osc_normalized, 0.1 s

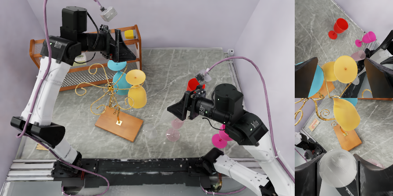R 153 -117 328, 58 74 -34, 59 -67 -45, 53. L 314 54 425, 35 -88 -33, -74 -48 48, 89. Camera -189 -3 949, 51 -2 -86, -1 -100 2

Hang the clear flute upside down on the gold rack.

[0.032, -0.052, 0.035, 0.056, 0.027, -0.079, 0.13, -0.006, -0.022, 0.020, -0.052, 0.056, 0.035, -1.00]
